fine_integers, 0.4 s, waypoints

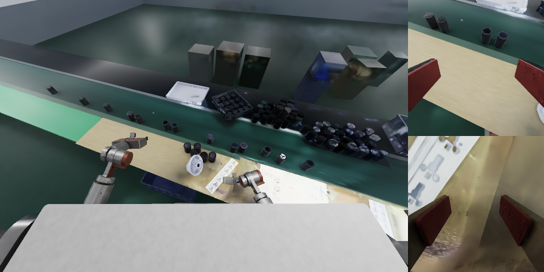R 359 -201 35, 29 -1 -96, -8 -100 -1, 55. L 556 421 294, 74 1 -68, 3 -100 2, 84. Base. Camera 62 2 1005, 59 0 -81, 0 -100 0
35859,-20138,3534,-31028,1292,-4641,5525,55593,42127,29377,28668,572,12588,8400,0,0,0

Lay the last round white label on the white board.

34838,-8233,2770,-30210,-3990,-5310,5554,55589,42133,29379,28666,572,12573,8400,-1,0,-1
